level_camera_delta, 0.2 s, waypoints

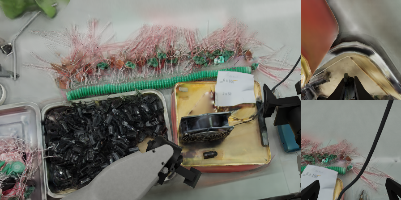R 325 851 333, -13 38 92, 99 -1 15, 90. L 20 992 173, -4 99 10, -48 6 -88, 12. Camera 1022, 0 94 33, 100 0 0

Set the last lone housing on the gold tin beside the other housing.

R500498501500500500499 L498498503501500500498
